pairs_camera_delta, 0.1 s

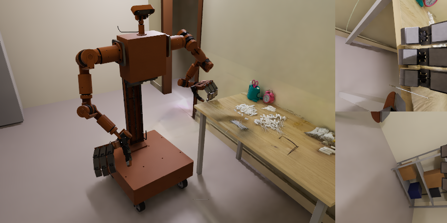R -259 313 1470, 46 89 4, 71 -39 59, 114, tips -129 -30 147, -226 -162 111, -205 -196 107, -176 -221 95. L 336 -96 2267, 21 91 37, 96 -12 -24, 24, tips -135 65 123, -120 93 121, -96 119 121, -73 143 110. Base. Camera 987, 0 -88 -47

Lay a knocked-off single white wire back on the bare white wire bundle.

R: position x=+0 y=+0 z=+0 thumb thumb_x=+0 thumb_y=+0 thumb_z=+0 index index_x=+1 index_y=+0 index_z=+1 middle middle_x=+0 middle_y=+0 middle_z=+0 ring ring_x=+0 ring_y=+0 ring_z=+0 | L: rotation rx=-0.1 ry=+0.0 rz=-0.1 grip=-1 thumb thumb_x=+0 thumb_y=+0 thumb_z=+0 index index_x=-1 index_y=+1 index_z=+0 middle middle_x=+1 middle_y=-1 middle_z=+0 ring ring_x=+0 ring_y=+0 ring_z=+0 | base forward=+0 left=+0 turn_left=+0.0
